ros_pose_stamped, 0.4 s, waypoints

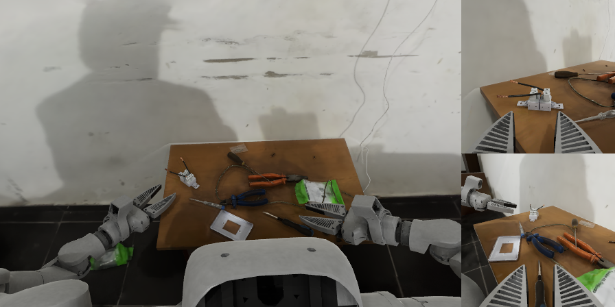R 413 -199 112, 52 74 -42, 82 -57 0, 35. L 567 237 41, 77 -59 -25, -61 -79 0, 56. Camera -58 24 917, 67 -1 -75, -5 -100 -3
right_pose: {position: {x: 0.4134, y: -0.1988, z: 0.1117}, orientation: {x: -0.748, y: -0.391, z: -0.476, w: 0.247}}
right_gripper: {position: 0.0345}
left_pose: {position: {x: 0.5666, y: 0.2372, z: 0.0413}, orientation: {x: 0.747, y: -0.257, z: 0.580, w: 0.198}}
left_gripper: {position: 0.0557}

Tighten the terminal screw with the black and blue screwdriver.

right_pose: {position: {x: 0.4140, y: -0.1985, z: 0.1121}, orientation: {x: -0.748, y: -0.390, z: -0.476, w: 0.247}}
right_gripper: {position: 0.0363}
left_pose: {position: {x: 0.5683, y: 0.2373, z: 0.0438}, orientation: {x: 0.746, y: -0.258, z: 0.581, w: 0.198}}
left_gripper: {position: 0.0578}
